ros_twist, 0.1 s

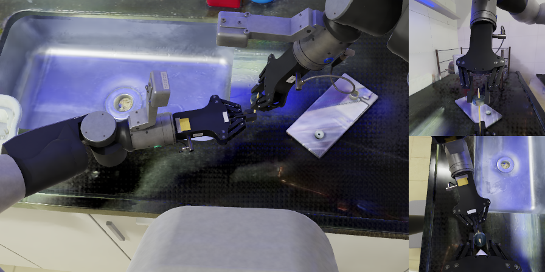R 426 -23 138, 1 46 -89, 100 -8 -3, 22. L 424 -11 80, 20 -98 -8, -98 -20 0, 2. Camera -3 7 858, 44 7 -89, 2 -100 -7

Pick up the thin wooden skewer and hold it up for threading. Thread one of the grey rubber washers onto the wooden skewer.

right_twist: {linear: {x: 0.001, y: 0.001, z: -0.013}, angular: {x: 0.00, y: 0.00, z: 0.00}}
right_gripper: {position: 0.000}
left_twist: {linear: {x: 0.000, y: 0.000, z: 0.000}, angular: {x: 0.00, y: 0.00, z: 0.00}}
left_gripper: {position: 0.000}
